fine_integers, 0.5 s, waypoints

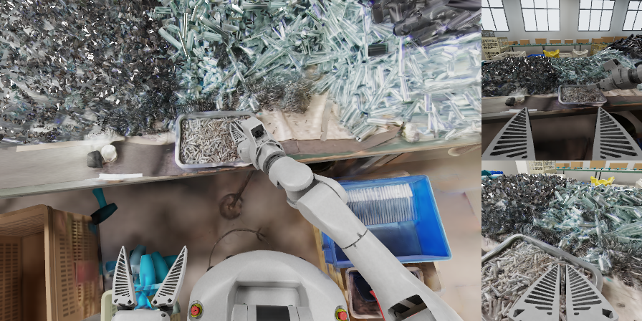R 711 121 26, 67 46 -58, 56 -83 0, 8. L 340 274 185, 93 4 -36, 4 -100 -1, 119. Camera 360 75 796, 30 3 -95, 3 -100 -2
71097,12137,2639,-24642,-7568,-12669,784,33959,27415,18459,-25724,-374,-17549,11890

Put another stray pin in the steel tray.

71275,11283,4093,-24832,-7113,-12805,1000,33959,27415,18459,-25724,-374,-17549,11890
